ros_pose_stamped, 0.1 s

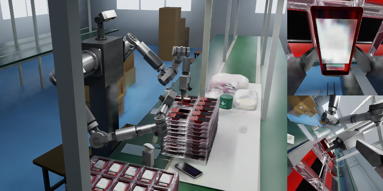R 430 22 354, -9 99 5, 47 0 88, 80. L 476 181 294, -3 -11 -99, 5 -99 11, 59. Camera 857 -1616 978, -32 88 -34, 94 34 0
right_pose: {position: {x: 0.4305, y: 0.0220, z: 0.3542}, orientation: {x: -0.135, y: -0.678, z: -0.693, w: 0.206}}
right_gripper: {position: 0.0800}
left_pose: {position: {x: 0.4760, y: 0.1813, z: 0.2942}, orientation: {x: 0.998, y: 0.025, z: -0.014, w: 0.056}}
left_gripper: {position: 0.0586}

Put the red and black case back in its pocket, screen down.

right_pose: {position: {x: 0.4307, y: 0.0169, z: 0.3535}, orientation: {x: -0.137, y: -0.678, z: -0.693, w: 0.205}}
left_pose: {position: {x: 0.4777, y: 0.1807, z: 0.2914}, orientation: {x: 0.999, y: 0.017, z: -0.005, w: 0.035}}
left_gripper: {position: 0.0184}
